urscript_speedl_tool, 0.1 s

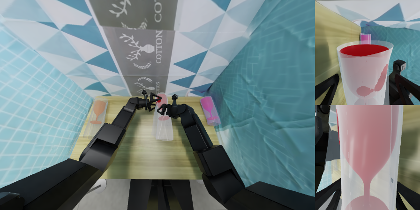R 36 533 253, -66 70 28, 74 67 7, 82. L 6 525 326, 96 20 19, 20 -98 2, 98. Base. Camera 667, 0 87 50, 100 0 0

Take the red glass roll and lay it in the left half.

speedl(in_tool([0.000, 0.000, 0.000, 0.00, 0.00, 0.00]), a=5) # right
rq_move(58) # right
speedl(in_tool([-0.006, 0.004, 0.042, -0.01, -0.02, -0.02]), a=5) # left
rq_move(0) # left
set_base([0.000, 0.000, 0.00])
